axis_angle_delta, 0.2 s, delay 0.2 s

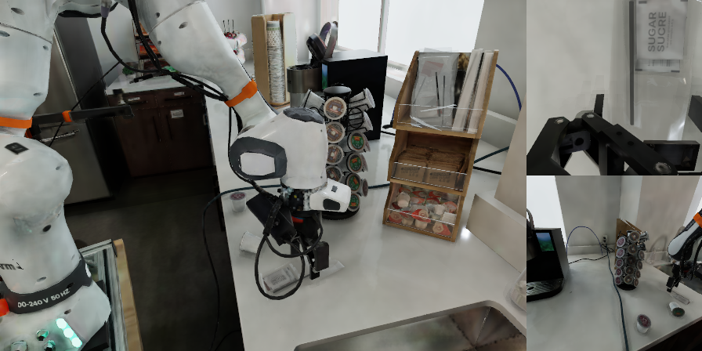R 462 -95 26, -3 -2 -100, 3 100 -2, 79. Camera 181 -559 551, 35 80 -48, 90 -44 -8

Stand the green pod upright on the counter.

position: -4.0 6.7 3.7; rotation: -0.07 -0.27 -0.96 18.5; gripper: 7.9
